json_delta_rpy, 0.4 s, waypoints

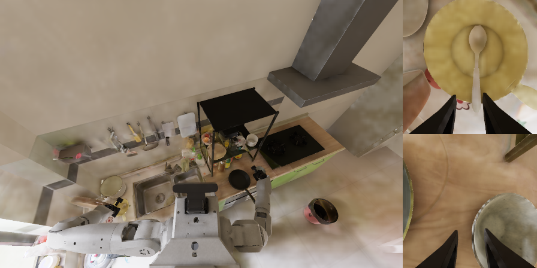R 566 -557 63, 56 3 -83, 47 -84 29, 32. L 243 744 106, 19 19 -96, -42 -87 -26, 32. Camera -57 -39 1540, 62 1 -79, -1 -100 -3

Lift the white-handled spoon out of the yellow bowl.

{"right": {"position": {"x": -64.7, "y": 10.5, "z": 61.2}, "rotation": {"roll": 0.0, "pitch": 0.4, "yaw": -0.2}, "grip": 0.36}, "left": {"position": {"x": 9.4, "y": 2.1, "z": -68.4}, "rotation": {"roll": 0.1, "pitch": 0.0, "yaw": 0.0}, "grip": 0.36}}
